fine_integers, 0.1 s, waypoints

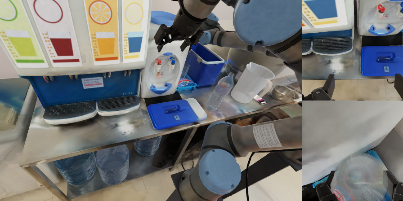R 836 -9 268, 21 38 -90, 86 -50 0, 71. L 371 360 537, 48 1 -88, 0 -100 -1, 87. Camera -79 616 765, 65 -31 -69, -32 -94 12
83577,-871,26752,-24803,-14258,-5625,7064,37144,36029,53706,-30366,26,-7694,8699

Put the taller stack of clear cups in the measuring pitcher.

83658,-691,28746,-24714,-14410,-5686,3062,37145,36029,53707,-30366,26,-7694,8698
